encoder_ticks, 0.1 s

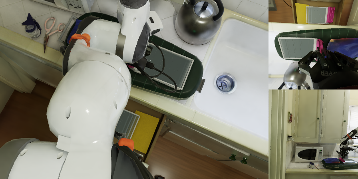R joints 12 8 -15 -126 4 136 8, 553 -31 147, 2 1 -100, 27 96 2, 25. Camera 171 -82 997, 28 3 -96, 12 -99 0
2179,2144,1876,612,2097,3598,2145,25

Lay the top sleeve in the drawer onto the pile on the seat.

2214,2068,1883,522,2057,3605,2218,25
